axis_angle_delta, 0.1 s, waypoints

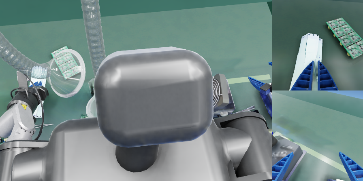R 347 -510 176, 73 40 -56, 48 -88 0, 102. L 462 355 42, 77 -9 -63, -2 -99 11, 9. Camera -100 12 1124, 41 -5 -91, -11 -99 0

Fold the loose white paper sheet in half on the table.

left position: -0.3 -0.6 -1.4; rotation: -0.78 0.22 0.59 3.2; gripper: 0.6
